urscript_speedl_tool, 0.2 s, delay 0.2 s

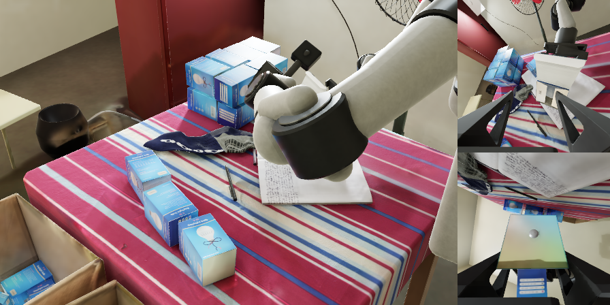R 188 599 999, -82 37 -43, 53 22 -82, 66. L 119 512 960, 30 50 81, 73 42 -53, 74. Camera 755, 0 56 83, 100 0 0

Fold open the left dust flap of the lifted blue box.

speedl(in_tool([0.000, 0.000, 0.000, 0.00, 0.00, 0.00]), a=5) # right
rq_move(78) # right
speedl(in_tool([-0.021, -0.004, 0.008, 0.00, 0.00, 0.00]), a=5) # left
rq_move(45) # left
